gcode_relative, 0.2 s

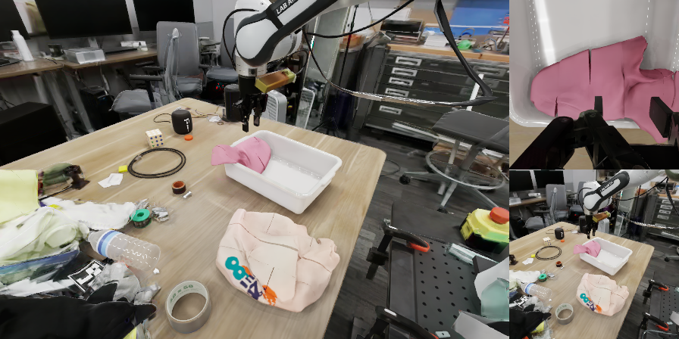R 687 -202 197, 1 -2 -100, 20 98 -2, 46. Camera 330 436 540, 38 -72 -58, -87 -48 2

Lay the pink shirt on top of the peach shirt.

G91 G1 X3.9 Y-5.1 Z0.3 A0.2 B-0.2 C0.2 S47.0
